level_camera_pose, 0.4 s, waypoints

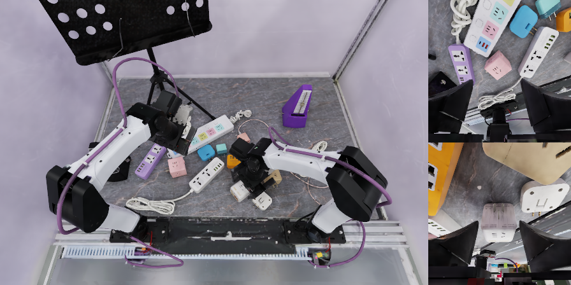R 86 808 262, 0 100 0, 60 0 -80, 79. L -161 695 375, 15 95 29, 90 0 -44, 88. Camera 850, -3 87 49, 100 3 0
R522702315500600500560500420079 L460674344515595529590500456088

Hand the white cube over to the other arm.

R522702316500600500560500420044
